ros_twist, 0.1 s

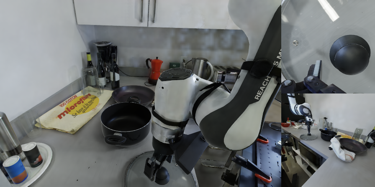R 405 260 64, 1 -1 -100, 12 99 0, 88. Camera 290 542 494, 53 -72 -44, -80 -60 3

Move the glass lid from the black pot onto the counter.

twist: {linear: {x: 0.001, y: 0.003, z: 0.197}, angular: {x: 0.00, y: 0.00, z: 0.00}}
gripper: {position: 0.088}
